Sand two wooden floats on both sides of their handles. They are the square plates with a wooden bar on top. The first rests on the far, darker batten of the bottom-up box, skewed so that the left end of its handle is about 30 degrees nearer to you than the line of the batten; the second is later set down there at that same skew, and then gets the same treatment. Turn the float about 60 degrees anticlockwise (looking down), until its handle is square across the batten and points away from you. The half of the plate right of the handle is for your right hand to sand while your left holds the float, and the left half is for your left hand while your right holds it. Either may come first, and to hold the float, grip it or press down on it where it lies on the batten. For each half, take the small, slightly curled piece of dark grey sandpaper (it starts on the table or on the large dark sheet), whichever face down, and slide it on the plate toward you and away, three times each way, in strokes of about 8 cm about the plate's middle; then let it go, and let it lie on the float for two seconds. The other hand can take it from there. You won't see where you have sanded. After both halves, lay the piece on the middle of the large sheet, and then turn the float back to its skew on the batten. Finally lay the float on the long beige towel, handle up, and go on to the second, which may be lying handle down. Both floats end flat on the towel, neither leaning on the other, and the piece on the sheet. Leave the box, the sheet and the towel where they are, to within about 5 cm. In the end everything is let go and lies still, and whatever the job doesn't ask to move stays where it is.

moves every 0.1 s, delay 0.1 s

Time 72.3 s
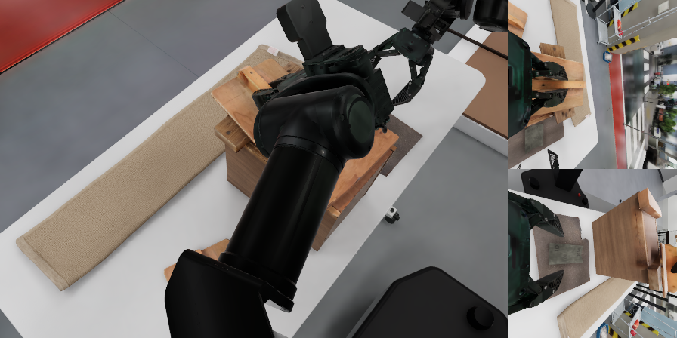C558 R563680403445572457438500579083e666603386 L501635373461567563584498554019e497593254

L496497498500516502490
L497497499500516502490
L496497499500516502490
L495497499500516502490
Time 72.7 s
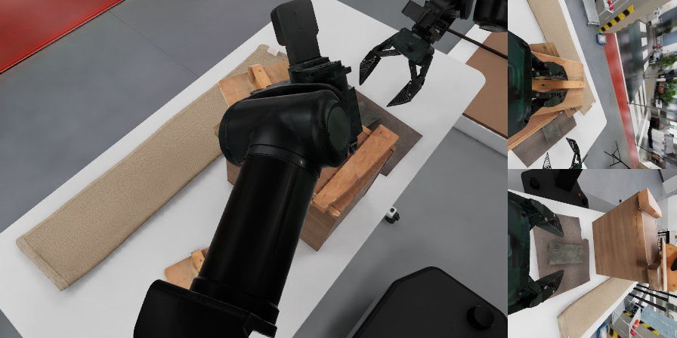C558 R563680404445572457438500579083e666603386 L502635373477566571595500531019e495588248

L494497499500516502490
L495497499500515502490
L495498499499515502490
L496498500499516502490
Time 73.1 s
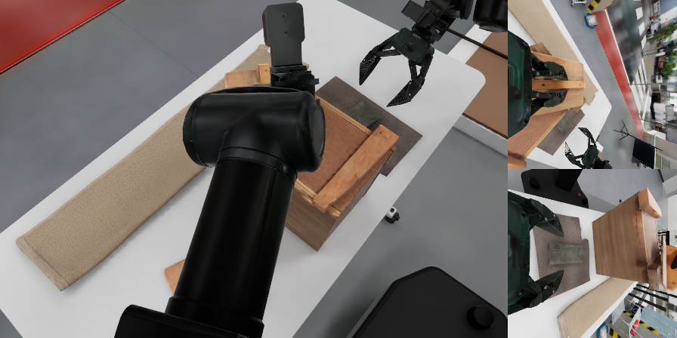C558 R563680404445572457438500579083e666603386 L503635372495567574600501506019e493583244

L494497500500516502490
L495498499500516502490
L495499499500516502490
L495501500500509501490
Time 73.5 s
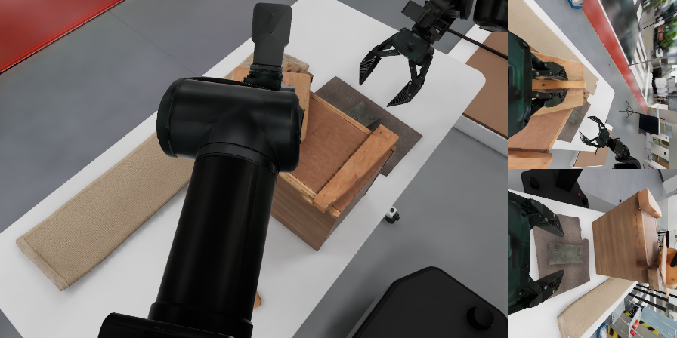C558 R563680404445572457438500579083e666603386 L504635372513567573598503480019e493580244

L495502501
L497502501e501505500
L496501501e501505499
L497501500
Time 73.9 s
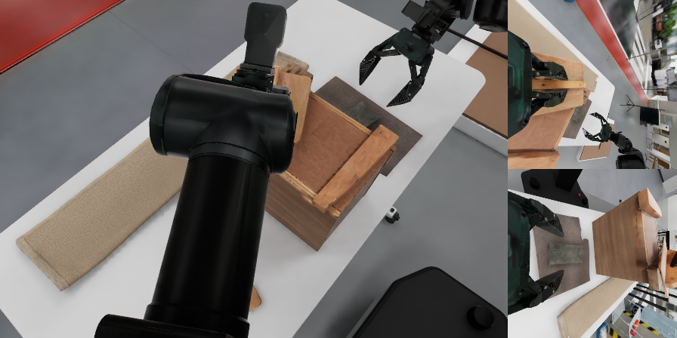C558 R563680404445572457438500579083e666603386 L503635372514567573598503478019e493580244

L497501500
L497501500
L497501500
L497501500
L497501500
L498501500
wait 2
L484487493500499500490
L469472486500498500490
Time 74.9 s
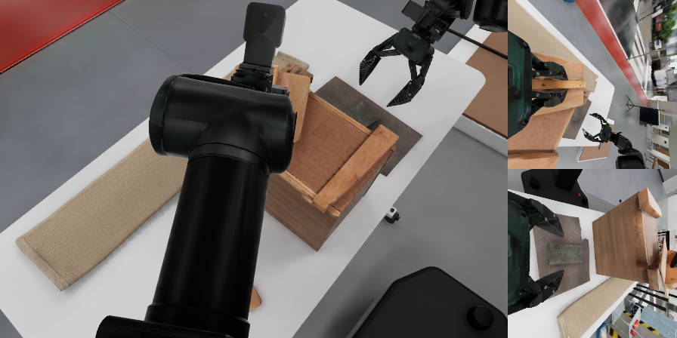C558 R563680404445572457438500579083e666603386 L502635371514568572598503478019e493580242

L460474485501493500490
L464482490502490500490
L472493490500490499490
L472495490500491499490
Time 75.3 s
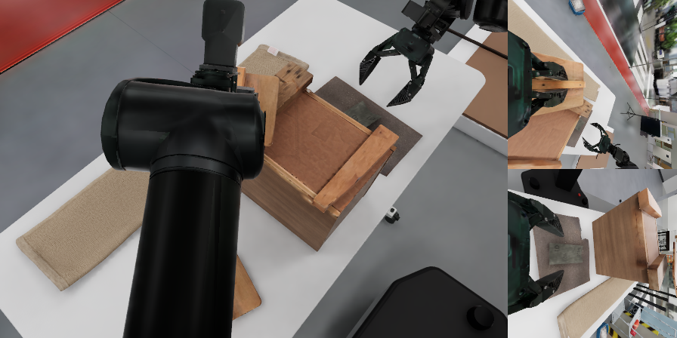C558 R563680404445572457438500579083e666603386 L486630365505569572600503491019e492577237

L470495490501491499490
L466496489501490499490
L481496495501494499490
L482495495501494499490e501505497
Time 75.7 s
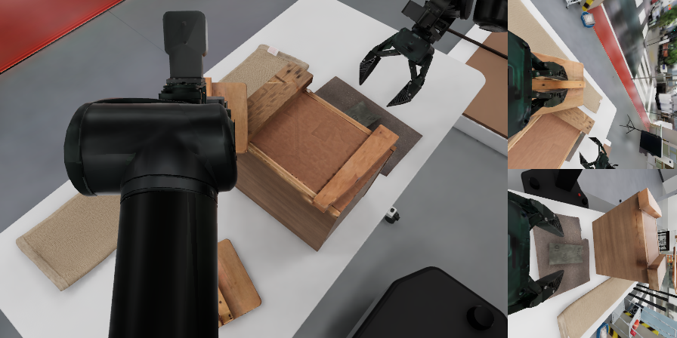C558 R563680404445572457438500579083e666603386 L473631360496569572600503503019e493577235

L476495492501492498490e501506497
L467496490501490499490
L480495495501494499490
L482496495501494499490
